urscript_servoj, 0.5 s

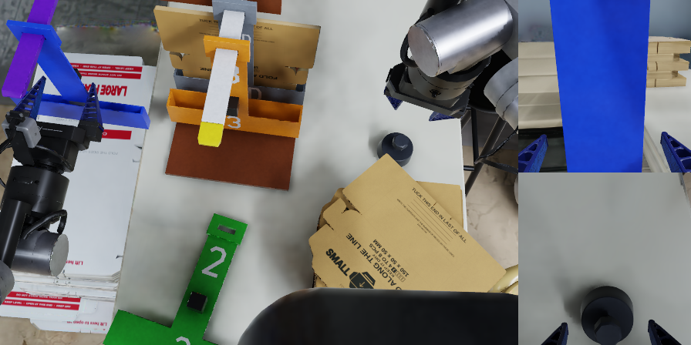R joints -77 -34 60 -44 -68 74 -43, 541 -217 107, 21 -7 -97, -33 -94 0, 59. L joints -30 46 -58 -48 71 -53 88, 554 371 141, 99 -12 12, -12 -99 0, 84. Camera 121 38 891, 36 1 -93, 3 -100 0
servoj([-1.3507, -0.5972, 1.0413, -0.7696, -1.1897, 1.2962, -0.7589]) # right
rq_move(109) # right
servoj([-0.5263, 0.8110, -1.0147, -0.8333, 1.2450, -0.9234, 1.5418]) # left
rq_move(47) # left

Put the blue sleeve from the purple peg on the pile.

rq_move(107) # right
servoj([-0.5354, 0.8039, -1.0166, -0.8189, 1.2434, -0.9174, 1.5358]) # left
rq_move(55) # left
